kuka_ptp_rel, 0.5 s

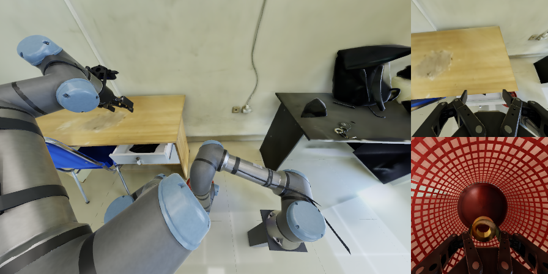R joints -17 -170 -103 3 90 72, 278 88 -622, 0 0 -100, 0 -100 0, 57. L joints -44 -54 -109 -85 71 42, 377 421 223, 48 3 -87, 0 -100 -3, 88. Camera -111 -2 548, 70 5 -72, 4 -100 -3

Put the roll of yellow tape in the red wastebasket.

R: PTP_REL {A1 -0.02, A2 -4.34, A3 4.22, A4 -0.03, A5 -0.06, A6 -0.02}
R: GRIP(70.5)
